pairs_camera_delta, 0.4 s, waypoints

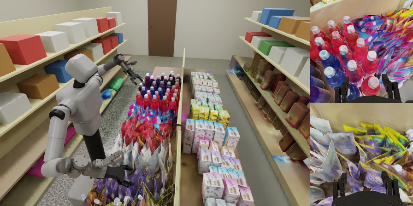R -115 358 795, 80 38 47, 21 55 -81, 72. L -140 -184 1426, 66 75 -9, -59 44 -67, 70. Camera 974, 0 -83 -55

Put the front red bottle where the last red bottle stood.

done
